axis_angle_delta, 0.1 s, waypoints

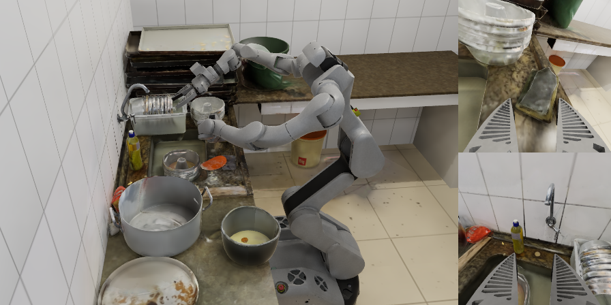R 592 -313 272, 82 23 -53, 27 -96 0, 70. L 361 -342 29, -31 -72 -62, -95 21 23, 86. Camera 517 1574 1254, -8 -82 -56, -100 10 0

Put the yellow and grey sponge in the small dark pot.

right position: 0.0 0.0 0.0; rotation: 0.75 -0.18 -0.64 0.3; gripper: 7.0
left position: -0.1 0.0 -0.2; rotation: -0.60 0.46 0.66 0.4; gripper: 7.5
